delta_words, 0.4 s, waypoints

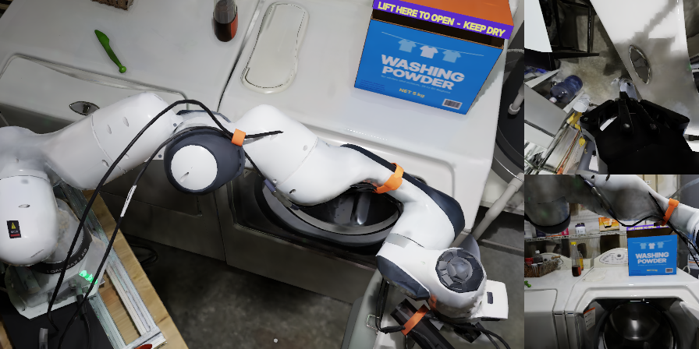R 383 1120 276, 25 97 0, -59 15 80, 0. Camera 1113, 0 87 49, 100 0 0

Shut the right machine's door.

R right 20 down 68 away 6 ccw 2 open 1
